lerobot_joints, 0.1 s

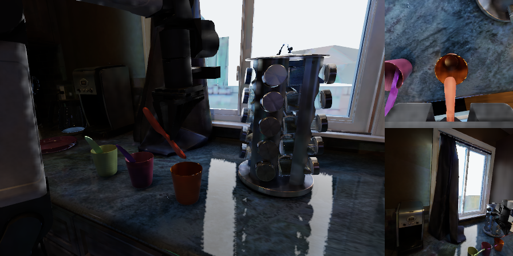R joints -24 94 93 -84 -2 -16, 237 -113 184, 9 0 -100, -14 -99 -2, 10. Camera -81 -337 297, 85 46 -26, 47 -88 -2
{"j1.pos": -24.2, "j2.pos": 93.9, "j3.pos": 92.7, "j4.pos": -84.0, "j5.pos": -2.2, "j6.pos": -16.0, "grip.pos": 14}

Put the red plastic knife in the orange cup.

{"j1.pos": -24.1, "j2.pos": 93.0, "j3.pos": 92.5, "j4.pos": -83.3, "j5.pos": -2.1, "j6.pos": -15.9, "grip.pos": 0}
